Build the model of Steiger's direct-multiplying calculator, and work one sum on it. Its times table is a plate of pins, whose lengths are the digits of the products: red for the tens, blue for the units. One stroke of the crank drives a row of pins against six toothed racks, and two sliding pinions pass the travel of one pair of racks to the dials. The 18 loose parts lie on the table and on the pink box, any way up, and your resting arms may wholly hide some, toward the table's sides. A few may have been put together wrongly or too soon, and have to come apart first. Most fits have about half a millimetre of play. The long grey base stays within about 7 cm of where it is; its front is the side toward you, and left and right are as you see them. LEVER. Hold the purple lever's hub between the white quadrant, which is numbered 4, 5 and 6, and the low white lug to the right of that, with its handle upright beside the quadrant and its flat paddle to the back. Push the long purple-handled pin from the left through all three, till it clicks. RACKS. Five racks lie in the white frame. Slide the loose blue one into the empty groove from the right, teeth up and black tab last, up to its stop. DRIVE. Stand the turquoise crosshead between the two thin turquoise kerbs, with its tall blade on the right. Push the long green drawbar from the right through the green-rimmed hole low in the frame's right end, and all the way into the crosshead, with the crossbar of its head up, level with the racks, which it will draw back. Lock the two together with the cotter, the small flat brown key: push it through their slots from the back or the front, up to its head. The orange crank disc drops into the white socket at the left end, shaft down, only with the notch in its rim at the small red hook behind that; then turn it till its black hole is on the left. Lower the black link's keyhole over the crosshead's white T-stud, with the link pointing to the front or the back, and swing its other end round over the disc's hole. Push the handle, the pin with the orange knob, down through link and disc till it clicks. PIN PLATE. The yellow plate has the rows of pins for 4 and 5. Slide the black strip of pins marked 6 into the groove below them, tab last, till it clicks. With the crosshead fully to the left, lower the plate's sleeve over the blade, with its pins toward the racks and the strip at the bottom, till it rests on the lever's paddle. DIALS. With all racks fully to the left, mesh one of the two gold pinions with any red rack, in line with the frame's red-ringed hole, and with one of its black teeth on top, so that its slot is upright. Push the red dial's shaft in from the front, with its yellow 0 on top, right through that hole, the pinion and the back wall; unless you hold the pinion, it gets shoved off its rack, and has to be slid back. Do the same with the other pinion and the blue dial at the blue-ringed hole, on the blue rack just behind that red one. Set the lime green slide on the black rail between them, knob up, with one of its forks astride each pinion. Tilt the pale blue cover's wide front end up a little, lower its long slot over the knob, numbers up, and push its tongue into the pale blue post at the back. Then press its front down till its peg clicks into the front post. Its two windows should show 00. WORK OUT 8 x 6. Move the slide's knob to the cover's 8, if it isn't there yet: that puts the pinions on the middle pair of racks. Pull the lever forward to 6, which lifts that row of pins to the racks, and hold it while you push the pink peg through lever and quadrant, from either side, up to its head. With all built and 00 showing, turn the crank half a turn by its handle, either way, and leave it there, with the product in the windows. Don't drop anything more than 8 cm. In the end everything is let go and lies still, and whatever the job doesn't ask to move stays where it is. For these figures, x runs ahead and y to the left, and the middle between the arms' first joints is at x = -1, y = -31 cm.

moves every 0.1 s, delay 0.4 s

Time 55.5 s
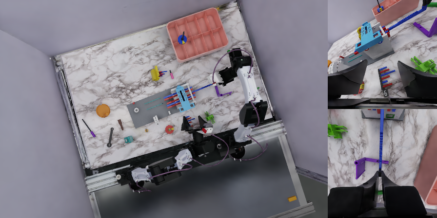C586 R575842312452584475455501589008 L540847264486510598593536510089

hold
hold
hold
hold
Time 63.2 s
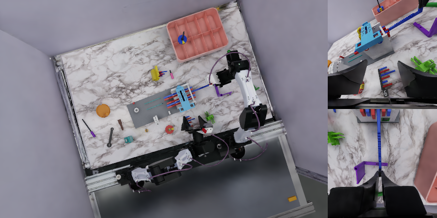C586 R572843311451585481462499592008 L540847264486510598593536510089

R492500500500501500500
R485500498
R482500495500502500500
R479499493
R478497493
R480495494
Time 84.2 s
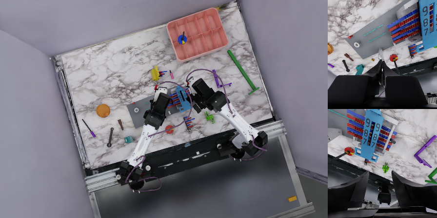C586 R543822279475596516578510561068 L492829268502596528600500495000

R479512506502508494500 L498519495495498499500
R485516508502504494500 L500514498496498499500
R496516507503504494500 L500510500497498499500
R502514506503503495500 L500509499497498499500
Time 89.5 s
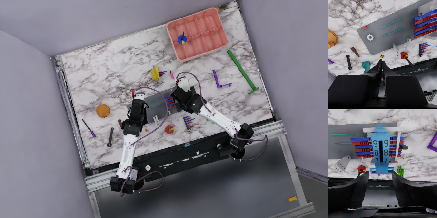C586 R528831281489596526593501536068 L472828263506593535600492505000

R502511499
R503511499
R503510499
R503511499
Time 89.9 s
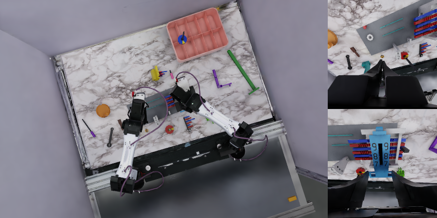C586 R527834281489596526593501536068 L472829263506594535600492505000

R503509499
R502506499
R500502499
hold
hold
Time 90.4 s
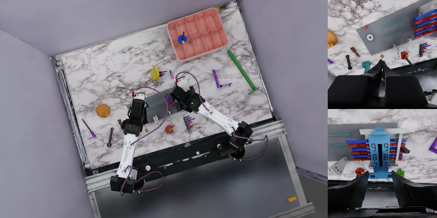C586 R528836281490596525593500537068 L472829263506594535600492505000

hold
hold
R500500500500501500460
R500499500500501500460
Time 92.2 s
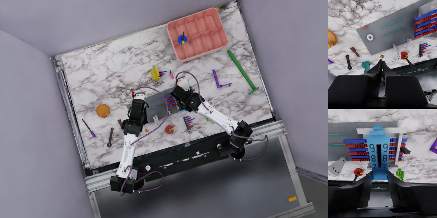C586 R529837281491597524593500537044 L472829263506594534600492505000

L529507503499503497500
L525507505501502497500
L519509505502501497500
L515511505502501498500
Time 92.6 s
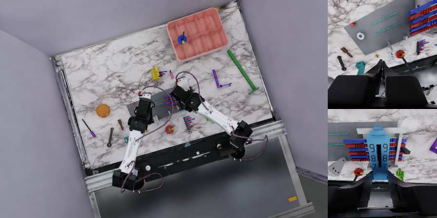C586 R529837281491597524593500537044 L481834261510596526599489502000

L510513501
L506517498
L503516496
L502513496498501501500
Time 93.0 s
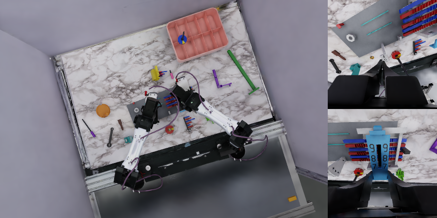C586 R529837281491597524593500537044 L487836262513596527599487500000

L502509497
L502506497
L502505497
L502505497
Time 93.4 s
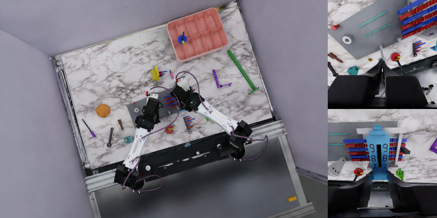C586 R529837281491597524593500537044 L488840262513595527599486500000

L502505497
L502505497
L502505497
L502505497
L502505497
L502505497
L502505497
L502505497
L502505497
R502499498498499500490 L502505497
R503498497496499499490 L502505497
R504497497494499498490 L502505497
R503495495493498498490 L502505497
R503495495492498498490 L502505497
R503494495492498498490 L502505497
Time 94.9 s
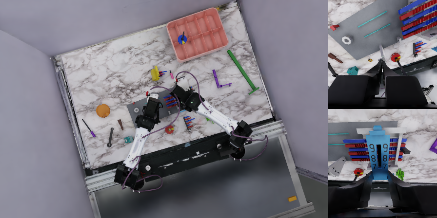C586 R529837281491597524593499537044 L488840262513595527599486500000

R503494496492498498490 L502505497
R504494496492498498490 L502505497
R503494496492498499490 L502505497
R503493497492498499490 L502505497
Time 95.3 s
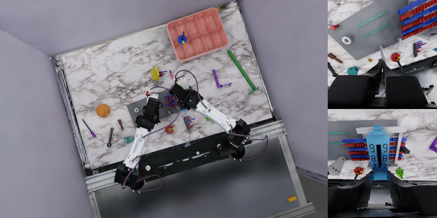C586 R529836281494598520593499537044 L488840262513595527599486500000

R502493498494498500490 L502505497
R500493500495498500490 L502505497
R500495500497497501490 L502505497
R501499500498496500490 L502505497
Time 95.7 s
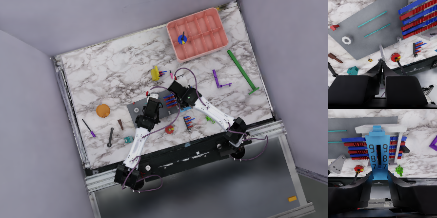C586 R529835281496599515593498537044 L488840262513595527599486500000

R502501500499495500490 L502505497
R502501501499495500490 L502505497
R502501501499495500490 L502505497
R502501501499495500490 L502505497
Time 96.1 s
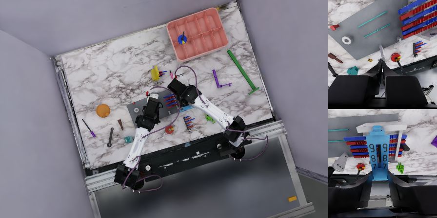C586 R528833281496599510594500534044 L488840262513595527599486500000

R502501501499495499490 L502505497
R502501500500495499490 L502505497
R501501500500496499490 L502505497
L502505497
L502505497
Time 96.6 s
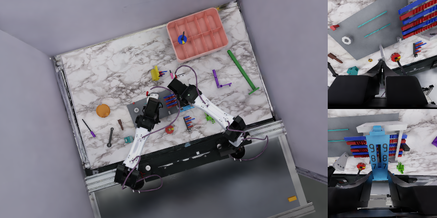C586 R528833281496599509594501535044 L488840262513595527599486500000

L502505497
L502505497
R500501497 L501498493497501501500
R500501494501501500490 L500492490496502501500
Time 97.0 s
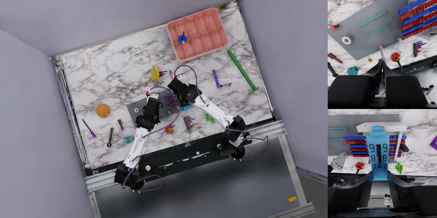C586 R529833282496599509593500538044 L488840262513595527599486500000

R504500488 L492483489496502501500
R507500482 L483474489496502501500
R510493479500501499490 L477467492
R511484477499501498490 L473462495
R514478480498501497490 L473463496502502500500
R516474482498501498490 L476463495503502499500
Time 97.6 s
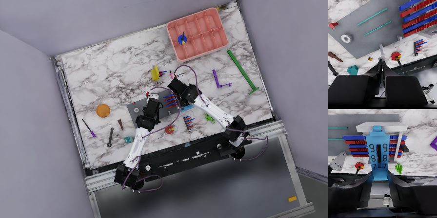C586 R529834282496599510592500538044 L488840260513596524599487500000

R513471487 L482468496504502499500
R510471493501502502490 L486471498504501499500
R507477494 L491477498503502499500
R508483494 L494481498503502499500
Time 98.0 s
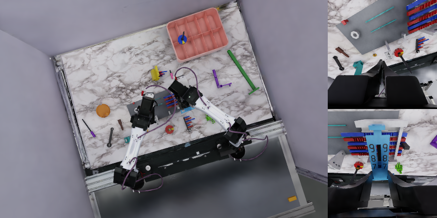C586 R530833279497599510592499538044 L481834260512597522599488501000

R507487493 L496483497503502499500
R507488494 L496483497503501499500
R506488494 L496483497
R506488494 L496484498503501499500
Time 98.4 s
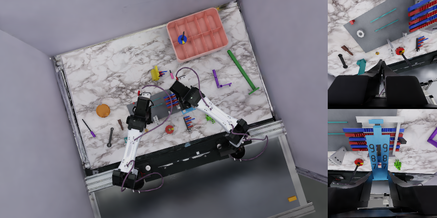C586 R531828279496599511592500539044 L478830260512596524599487501000

R505489495 L497485498
R503493496 L498489499
R501498498 L499495499
hold
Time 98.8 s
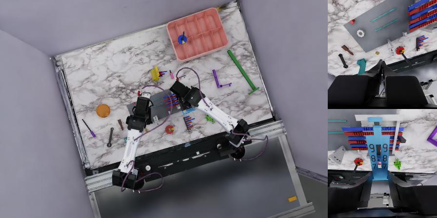C586 R532827278496599510592499539044 L478829260512596524599487500000

R499502500 L500503501
R499502501 L500503501
R499502501 L501503502
R499502501 L500503502
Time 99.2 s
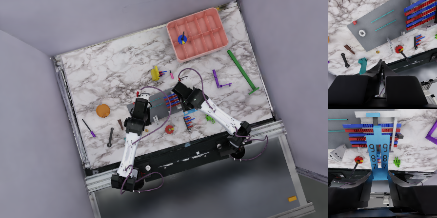C586 R533824277495599511593500537044 L477825259513595527599486499000

R499502500 L500502502
R499502500 L500502501
R499502500 L500503501
R499502501 L500502501
R499502500 L500502501
R499502501 L500502501
R499502500
R499502501
R499502500
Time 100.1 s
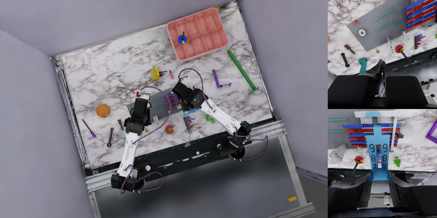C586 R533824277495599511593500537044 L477826259513596526599487499000

R500499505501506500490
R501495510502512500490
R502487519504523502490
R503481527506531503490
R507475537508540505490
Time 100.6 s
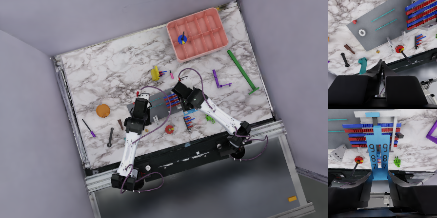C586 R533825277496599511593500537044 L477826259513596526599487499000

R509472544509545506490
R511478549508549506490
R513485552507551506490
R516504553502552505490
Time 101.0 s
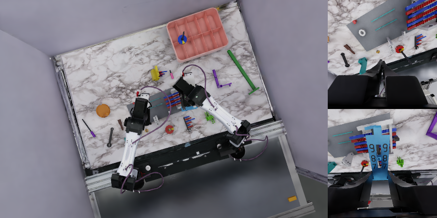C586 R531821282493599515598504518044 L477826259513596526599487499000

R518518555499552504490
R521536554495551502490
R523547554493549501490
R525555549492545499490
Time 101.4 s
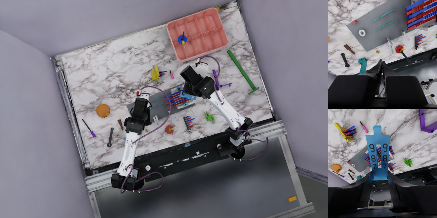C586 R533813300493596526593515467044 L477826260513596526599487499000

R525557545493542499490
R524553539494535499490
R524549534496530499490
R522545529497521499490
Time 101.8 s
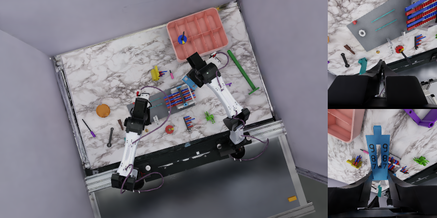C586 R540824313503598518571511430044 L477826260513596526599486499000

R521542525498515500490
R517540520499508500490
R515539515499504500490
R510536508
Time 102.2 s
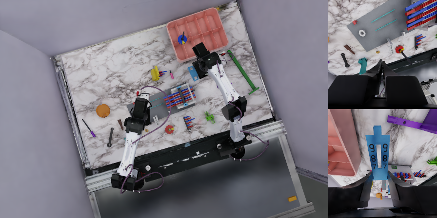C586 R548841326510599509542504410044 L477826260513596526599486499000

R506533502499500499490
R503527496498499498490
R502522493497498498490
R502516493497498498490
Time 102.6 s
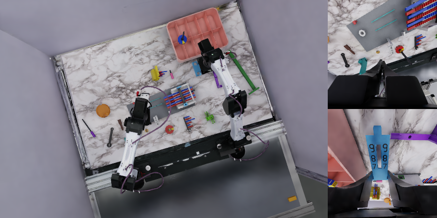C586 R554852333510599507532504405044 L477826260513596526599486499000

R502513493497498498490
R502510493497498498490
R502509493497498498490
R502509492497498498490
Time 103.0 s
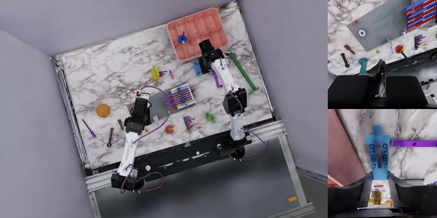C586 R555858334511599507531503405044 L477826260513596526599486499000

R502508492497498498490
R502507493498498498490
R501505495
R501502497
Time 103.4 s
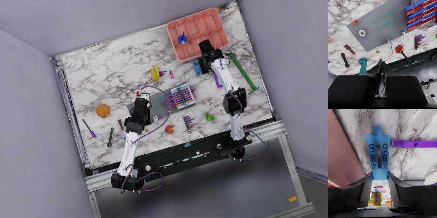C586 R555858334511599507531503405044 L477826260513596526599486499000

R500500499
hold
R499498501
R499498501
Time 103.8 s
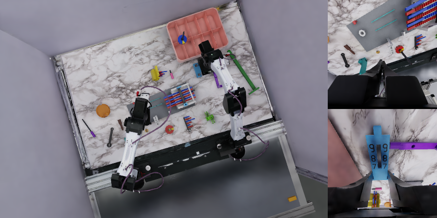C586 R556861333512599504532500405044 L477826260513596526599486499000

R500498501
R501498501
R501498501
R501498501
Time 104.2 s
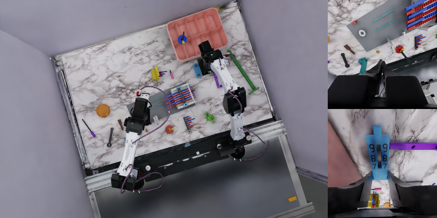C586 R555861332512599504532500405044 L477826260513596526599486499000

R501498501
R500498501
R500498501
R500500501
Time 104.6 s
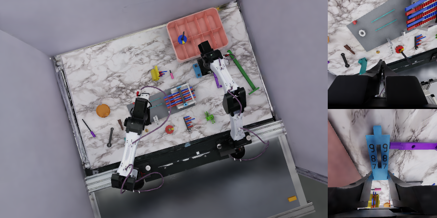C586 R555861332512599505533500405044 L477826260513596526599486499000

R500502501
R500503501
R500504500
R500504499
R501504499
R500502500
R500502500
hold
